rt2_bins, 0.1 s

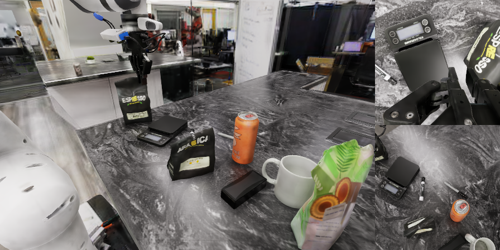R 426 232 211, 0 5 -100, 15 99 4, 15. Camera 18 -372 382, 65 60 -46, 67 -74 -3

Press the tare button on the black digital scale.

0 126 120 121 127 128 133 254
